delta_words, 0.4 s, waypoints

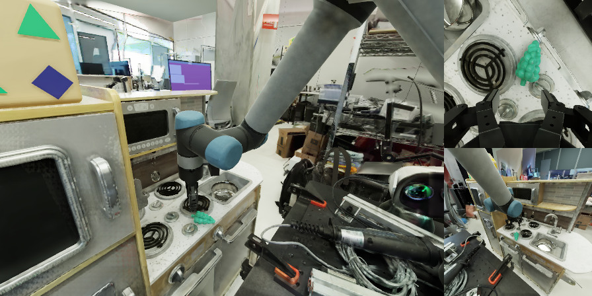R -85 389 501, -2 99 13, 24 13 -96, 56. Camera 484, 1 36 93, 100 -4 0

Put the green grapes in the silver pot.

R right 26 down 8 near 14 tipaway 6 cw 6 tipleft 2 open 1
